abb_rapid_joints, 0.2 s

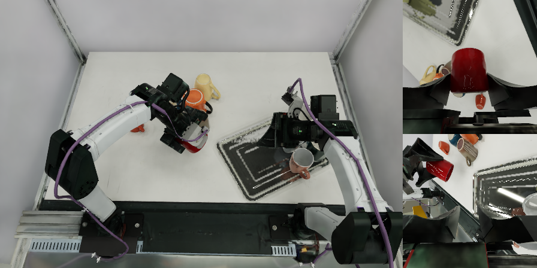R joints 1 63 52 -48 -44 2, 224 -182 178, 37 70 -60, 35 -71 -61, 50. L joints -36 93 79 -57 27 87, 266 60 143, -6 -51 -86, -79 55 -27, 86. Camera -182 -6 940, 49 3 -87, 2 -100 -2
T_ROB_R: MoveAbsJ [0.7,62.5,51.8,-47.6,-44.4,2.1], vmax, fine, tool0;
T_ROB_R: g_MoveTo 49.9;
T_ROB_L: MoveAbsJ [-35.8,93.0,79.0,-57.0,27.0,86.8], vmax, fine, tool0;
T_ROB_L: g_MoveTo 86.5;

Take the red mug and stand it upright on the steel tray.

T_ROB_R: MoveAbsJ [0.2,60.1,44.5,-30.3,-55.4,19.5], vmax, fine, tool0;
T_ROB_R: g_MoveTo 49.7;
T_ROB_L: MoveAbsJ [-34.1,94.5,79.0,-48.7,42.0,77.0], vmax, fine, tool0;
T_ROB_L: g_MoveTo 44.7;
